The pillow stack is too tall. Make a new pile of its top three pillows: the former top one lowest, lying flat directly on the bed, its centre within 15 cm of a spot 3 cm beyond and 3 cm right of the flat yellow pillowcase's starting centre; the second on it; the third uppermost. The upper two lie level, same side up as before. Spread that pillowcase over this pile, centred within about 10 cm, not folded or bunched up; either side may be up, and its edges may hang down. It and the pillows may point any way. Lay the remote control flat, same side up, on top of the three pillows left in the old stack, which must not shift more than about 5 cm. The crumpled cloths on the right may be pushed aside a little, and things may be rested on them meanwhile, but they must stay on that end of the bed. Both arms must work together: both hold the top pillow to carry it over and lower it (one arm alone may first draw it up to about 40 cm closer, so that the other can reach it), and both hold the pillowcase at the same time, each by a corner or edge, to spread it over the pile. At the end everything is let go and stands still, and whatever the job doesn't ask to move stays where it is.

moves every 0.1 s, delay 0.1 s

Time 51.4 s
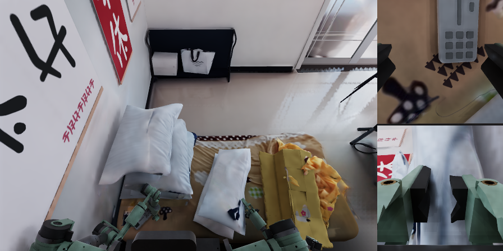C549 R589855383451501587498600497013e633781282 L426877367473596498428481567071e401788308

R498498501
R498496501
R499496501
R499498501
R500499500
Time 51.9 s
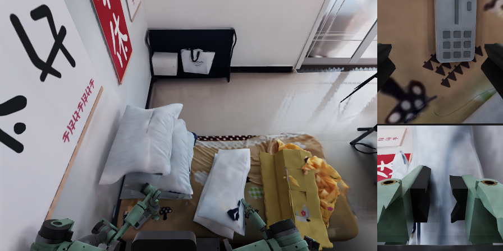C549 R589855383451501587498600498013e631782283 L426877367473596498428481567071e400788309

hold
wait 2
R498503503
R497506507500500498490
R495511509499500496490
R495514509497500496490
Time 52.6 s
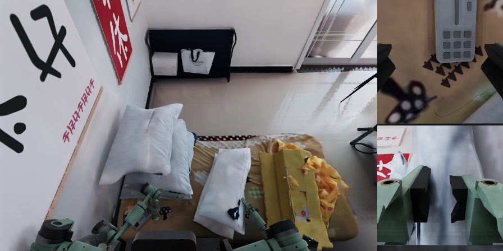C549 R589857386451503587502600498013e631782285 L426877367473596498428481567071e400788309

R497515506496500497490
R499515502495500498490
R500512500496500499490
R500508499
R500506499
